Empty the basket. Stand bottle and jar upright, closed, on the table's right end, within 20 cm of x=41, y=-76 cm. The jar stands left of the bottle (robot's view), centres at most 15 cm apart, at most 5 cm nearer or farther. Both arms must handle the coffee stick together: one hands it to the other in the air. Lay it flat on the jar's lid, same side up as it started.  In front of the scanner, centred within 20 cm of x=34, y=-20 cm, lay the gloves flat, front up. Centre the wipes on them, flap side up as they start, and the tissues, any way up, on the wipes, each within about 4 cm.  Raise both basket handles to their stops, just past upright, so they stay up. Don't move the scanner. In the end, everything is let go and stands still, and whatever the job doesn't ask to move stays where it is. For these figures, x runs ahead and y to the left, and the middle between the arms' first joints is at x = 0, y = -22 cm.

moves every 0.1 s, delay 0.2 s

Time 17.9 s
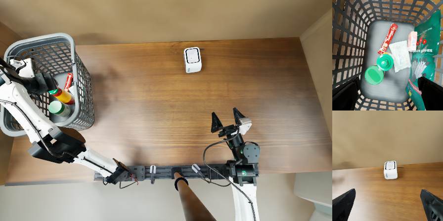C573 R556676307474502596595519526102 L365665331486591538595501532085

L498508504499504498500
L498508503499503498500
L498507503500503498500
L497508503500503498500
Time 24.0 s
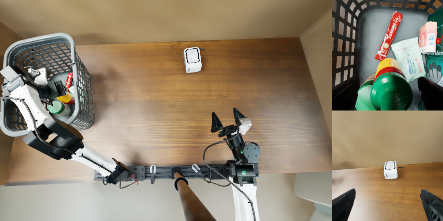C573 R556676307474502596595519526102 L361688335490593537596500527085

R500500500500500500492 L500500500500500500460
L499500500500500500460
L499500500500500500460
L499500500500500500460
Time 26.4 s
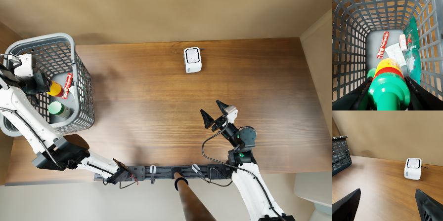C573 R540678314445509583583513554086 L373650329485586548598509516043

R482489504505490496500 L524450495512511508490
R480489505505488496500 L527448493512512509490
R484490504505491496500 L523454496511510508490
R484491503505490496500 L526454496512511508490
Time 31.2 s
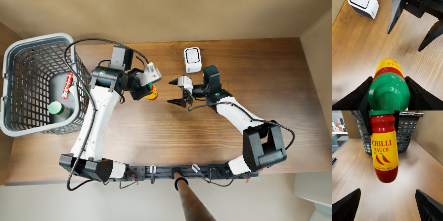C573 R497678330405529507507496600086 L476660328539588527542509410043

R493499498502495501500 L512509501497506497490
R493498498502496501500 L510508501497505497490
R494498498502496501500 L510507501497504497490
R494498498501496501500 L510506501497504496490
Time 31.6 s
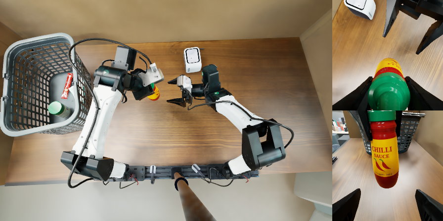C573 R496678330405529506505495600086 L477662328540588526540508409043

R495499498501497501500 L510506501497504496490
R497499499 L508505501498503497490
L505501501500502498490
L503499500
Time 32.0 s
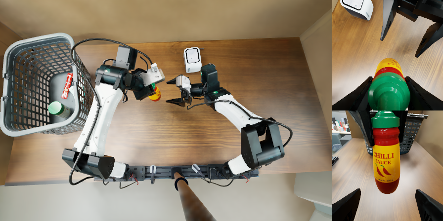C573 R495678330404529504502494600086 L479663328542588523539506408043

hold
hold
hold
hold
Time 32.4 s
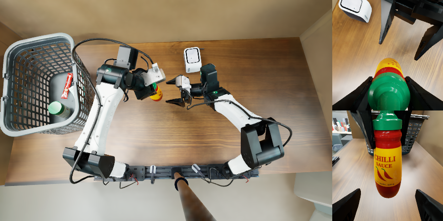C573 R495678330404528503502494600086 L480663329544587522537505407043

hold
hold
hold
hold
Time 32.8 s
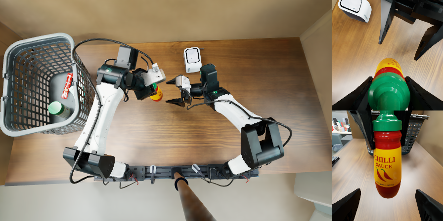C573 R495678330404528503502494600086 L480664328544587522537505407043

R487503501
R478505501
R474509500
R484508503496503498500
R488507505496504498500
R489505506497504499500
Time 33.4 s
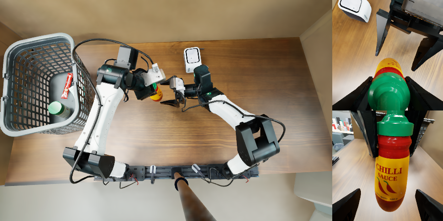C573 R487679329404527500498491600086 L480664328544587522537505407043

R488505505497504499500
R490506505497503498500
R492505505497504498500
R492504505498504499500
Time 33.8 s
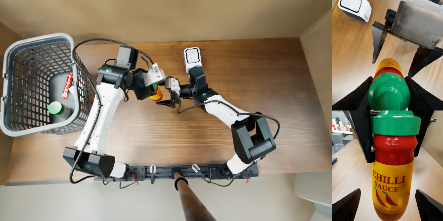C573 R483680329404527501498492600086 L480664328544587522537505407043

R492505504498503499500
R493506504497503498500
R495505505497503498500
R498503505498504499500
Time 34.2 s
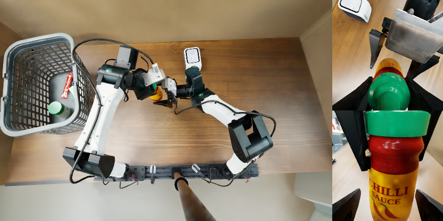C573 R480681329404527501498491600086 L480664328544587522537505407043

R500503504498504499500
R501504504498503499500
R501505502497503498500
R501505502497503498500
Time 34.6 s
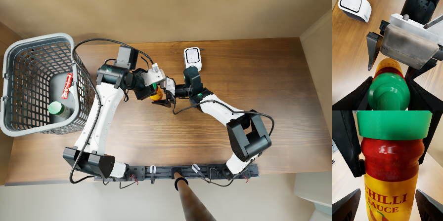C573 R479680330404527501499491600086 L480664328543587522537505407043

R501504502498502499500
R501503501
R501503500
R501503500
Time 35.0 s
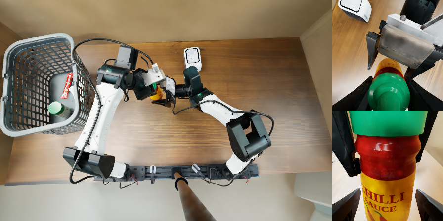C573 R479681330404528503501492600086 L480664328543587522537505407043

R501503500
R501502499
R501502499
hold
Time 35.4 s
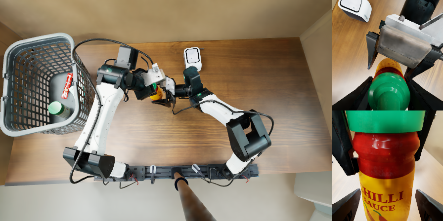C573 R479681331404528503501493600086 L480664328543587522537505407043

hold
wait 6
R500500500500500500460
R500500500500500500460
R500499500500500500460
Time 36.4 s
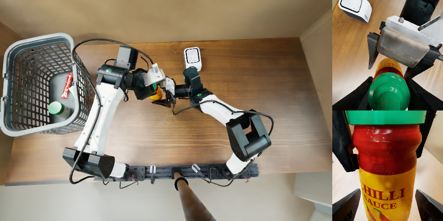C573 R479682330404528503501493600075 L480664328543587522537505407043

R500499500500500500460
R500499500500500500460
R500499500500500500460
hold
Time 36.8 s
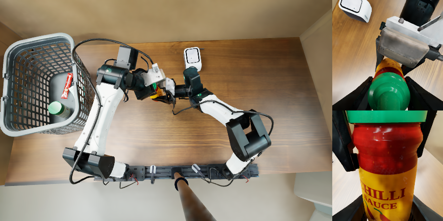C573 R479682330404528503501493600052 L480663328543587522537505407043

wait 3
L500500500500500500540
L500500500500500500540
L500501500499500500540
R499495501 L500504501498500500518
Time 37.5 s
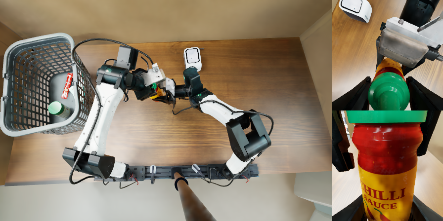C573 R479682330404529503501494600052 L480663328544587523537506407065

R499494500 L500505501498500500512
R499494500 L501505501
R499495500 L500505501
R499495500 L500505501
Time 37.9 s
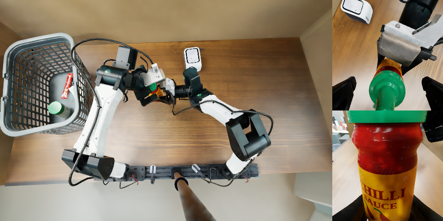C573 R479683330405530503502495600052 L480662328544587524537507407097

R499495500 L500504501
R500495500 L500505501
R500496500 L500504501
R512495499 L496492499
R525495499 L492481496
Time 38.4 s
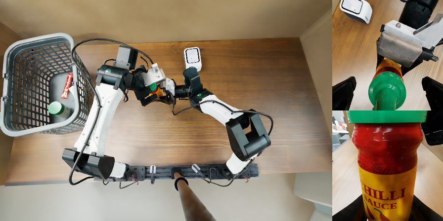C573 R479683330404529503502495600052 L480663328544587523537506407097

R537497499500502501490 L485472498502498500500
R546496500500505502490 L478468500505496499500
R547493500501506503490 L471470500505494499500
R534491498502503503490 L478476500505496500500
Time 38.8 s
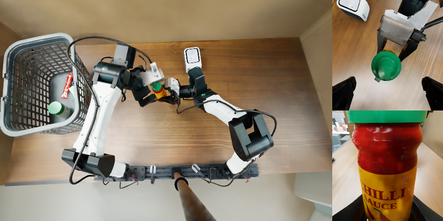C573 R486684331404529504503498600052 L478659326543588520538502408097

R533493499502504504490 L475477499506494499500
R536496499501506504490 L469478497506492499500
R543500500499509504490 L461477496506489499500
R533498500499507503490 L470477495507492500500
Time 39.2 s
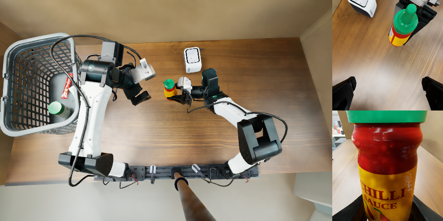C573 R498684332404526511510498599052 L470655326542588523546501411097

R532499500498508503490 L471478495507492500500
R536499501498509503490 L468480495506491500500
R543501503497511503490 L461480495507489500500
R533500502498509502490 L471481495507492500500
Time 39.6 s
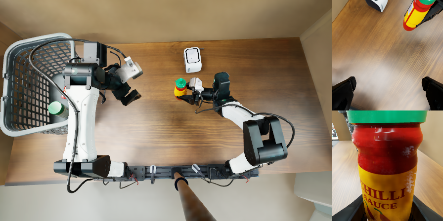C573 R510686334405524520520498598052 L459652325540588528556501417097

R532501501499509502490 L471481494507492500500
R535501501499510502490 L469483494506491500500
R543503503498512502490 L462483494506488500500
R533502502499509501490 L472484494506491501500
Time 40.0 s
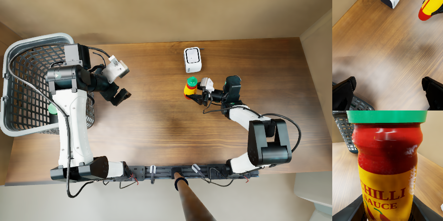C573 R523688337408522532533501594052 L447650325536587535567502426097

R532502502499509501490 L472483493506491501500
R534502502500510501490 L469483493506490501500
R542505503500512501490 L463483494506488501500
R532504502499509501490 L473483494506492501500
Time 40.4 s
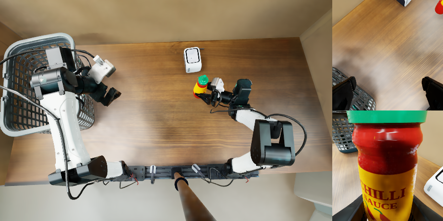C573 R535689339412521543544501590052 L436649324532586539576501435097

R531506501498509501490 L473484494506492501500
R534508502498510501490 L469485495506490501500
R542511503498512502490 L463485495506488501500
R532512502497510502490 L472487496505491502500
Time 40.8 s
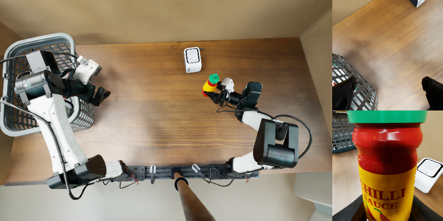C573 R545690341417521552553500585052 L428648323528585544583502444097

R531516501495510502490 L472488497504491502500
R534517502495511502490 L468489498504490501500
R542516504496513502490 L460490497504487500500
R533515503496510502490 L469494498502490500500
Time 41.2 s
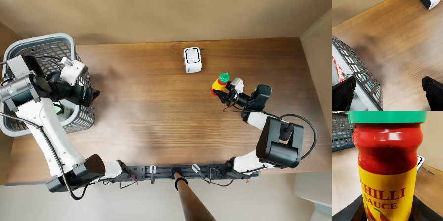C573 R558691344424519563564499577052 L416645322521584551589504456097

R532514503496510502490 L470494499502490500500
R536513505497512501490 L467493499502489500500
R544513508498514501490 L460492497502486499500
R536511507497512501490 L469494497502489499500
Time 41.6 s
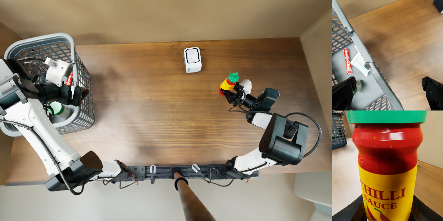C573 R568694345430520569571501571052 L407644321517583553593504464097

R537511509497512501490 L470496497501489499500
R541508511499513500490 L467496497501488499500
R549510512499516500490 L460497496501486499500
R540509510498513501490 L469498496500489499500
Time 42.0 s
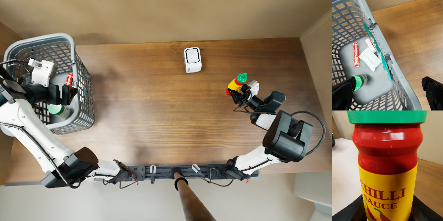C573 R578697346438520576578502563052 L396644321511582556597503476097

R540509510498513501490 L472505496499489499500
R543509510498514500490 L471510496499488500500
R550510511498516500490 L465516495498486500500
R541509509498514500490 L472518494496488498500
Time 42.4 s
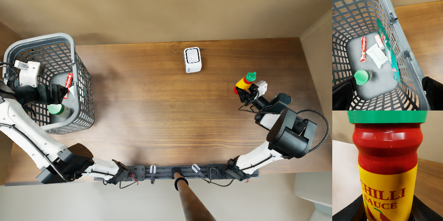C573 R592700349449520584585503552052 L386644321505582557599502488097

R541509509499514500490 L474527493494488498500
R544509510499515500490 L474532494495488499500
R551511511499517501490 L473537492494486499500
R543509508498514501490 L480527491494488499500
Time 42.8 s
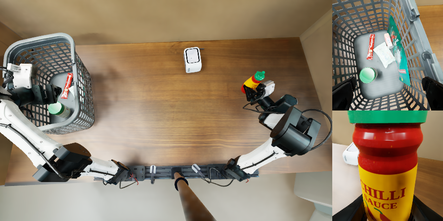C573 R601702351458520588590502543052 L379650321501582557600501497097

R543510507498514501490 L481526491494488499500
R545509508498515500490 L478529492495488500500
R552512509498517501490 L476538491494486499500
R544510507499515500490 L481531490494488499500
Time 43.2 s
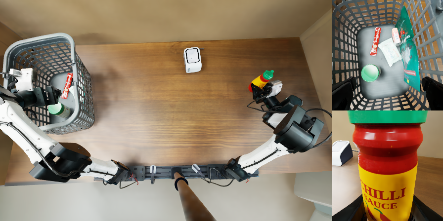C573 R613704354468520593595502532052 L373658321497584554600500507097

R545509507499516500490 L481531490494488499500
R547509507499516500490 L478533491494488499500
R551509508499517500490 L477538490494487499500
R546508505499516500490 L481534490494488499500
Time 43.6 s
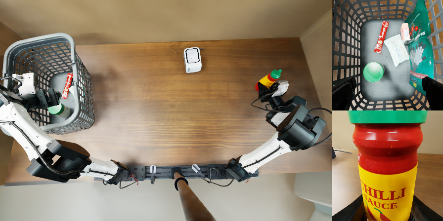C573 R624707356479520596598503521052 L368667321492585551599500516097

R541507504499514500490 L484530490494489499500
R536506504499512500490 L484525491495490500500
R534505504500512500490 L485524490495491499500
R531505502499511500490 L486523490495491499500
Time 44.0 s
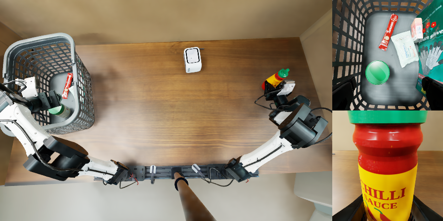C573 R635709359490521597599503510052 L363676321489587548597499524097

R527506501499510501490 L487519490495492500500
R525504501499509500490 L489517491496493500500
R524504500499509500490 L490516491496494500500
R523505500499508500490 L490516491496494500500
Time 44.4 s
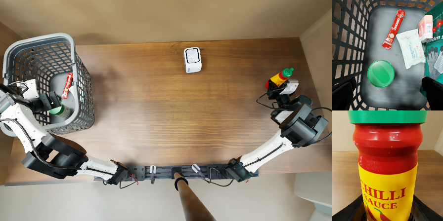C573 R641710360495521598600503504052 L361681320487588546596499529097

R523505500499508500490 L490516491496494500500
R523505500499508501490 L490515491496494500500
R520504499499508501490 L491512491496495500500
R517504498499507501490 L493510491496496500500
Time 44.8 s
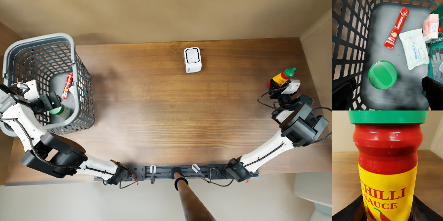C573 R644711361499520598600502501052 L359684320486588544595499532097

R515504498499506500490 L493508491497496501500
R514504498499505500490 L493506491497496501500
R514503498499505500490 L494506491497496501500
R514503498499505500490 L494506491497497501500
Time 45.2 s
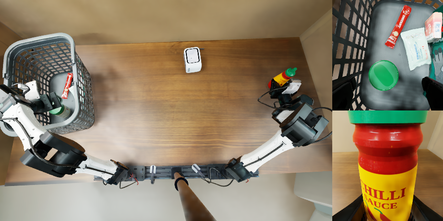C573 R645711361500521598600503500052 L359685320486589544594498533097

R511502498499505500490 L495505493498497501500
R507502499499503500490 L497503496
R503502500 L499502498
hold
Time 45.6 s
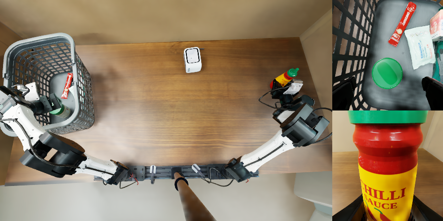C573 R648712360503521598600503496052 L357686318485590542594500535097

hold
hold
hold
R499500500500500500540 L500506501
R499500500500500500540 L499513502
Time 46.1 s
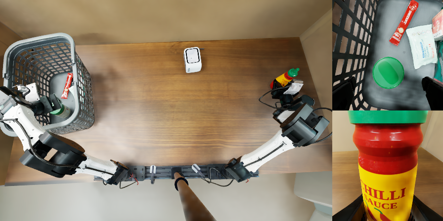C573 R648712360504521598600503495052 L357687318484590541593500536097

R499501500500500500537 L500519502
R498503498499500501508 L500521502
R497500486 L500522501499499498500
R496497477 L501521501
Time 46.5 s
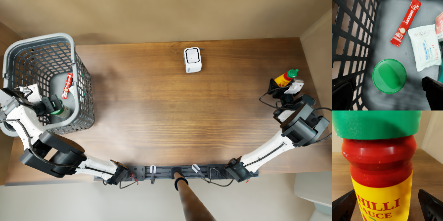C573 R649711361505521598600502495097 L356690319483589542593501536097

R495495471 L501519501
R495488480 L501513501
R493485485502497498500 L501511501
R491487486502497498500 L500510502
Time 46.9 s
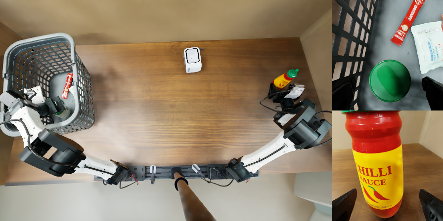C573 R650713354506523597600505492098 L356695319483589542593500537097

R491490485501497498500 L501511502
R492490486 L501511501
R492490488500498498500 L502510501
R492490489501498498500 L501509501
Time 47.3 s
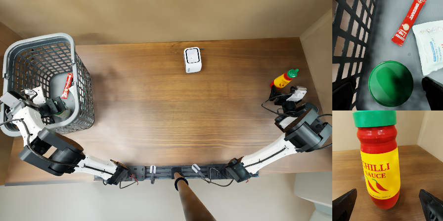C573 R649711350506522597600505493098 L356698319483589542593500537097

R492490489501498498500 L501509501
R492492488500498498500 L501509501
R492492490500498498500 L502508501
R493492494500498498500 L501507501
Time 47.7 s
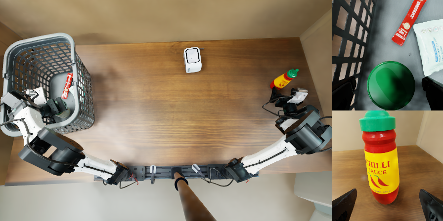C573 R649710347506522597600505493098 L356699319483589542593500537097

R493494496500497498500 L501506501
R493495497 L501505501
R493495497 L501505501
R493495497 L501505501
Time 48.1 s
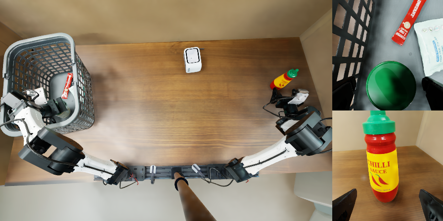C573 R649709346506521598600504493098 L356699319483589541593500537097

R494496497 L501504501
R496499498 L501502501
R498501499
hold
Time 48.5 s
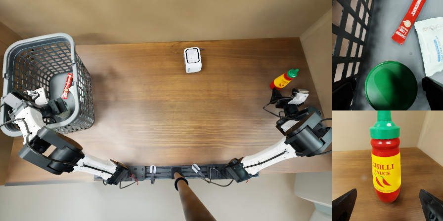C573 R647708346504521598600503495098 L356701319484590541593500537097

hold
hold
L501500501500500500460
L501500501500500500460
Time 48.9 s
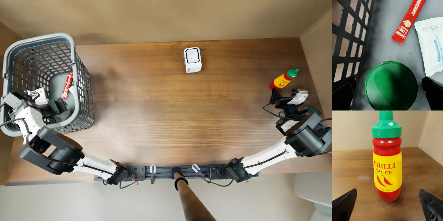C573 R647708345504521598600503495098 L356701319484590541593500537097

L501500500500500500460
L500500500500500500460
L500500500500500500460
L500500500500500500460
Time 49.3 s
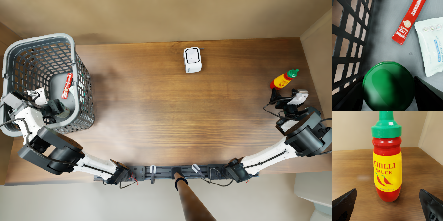C573 R647708345504521598600503495098 L356701319484590541593500537067

R487496494500497500500 L501491500
R473492489500493500500 L500482500
R468489488501491499500 L500477500
R467488491502489498500 L500462503
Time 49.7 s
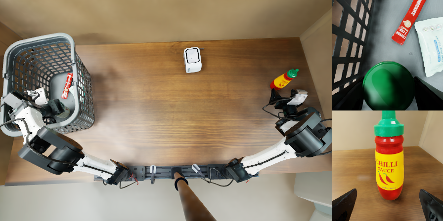C573 R645708344503522598600504496098 L356701319484590541593500537067

R465490493501488498500 L500449507504502504490
R463490493501488498500 L499436511506503507490
R472491497501490498500 L498442512507503508490
R471492498501490498500 L504438512508505509490
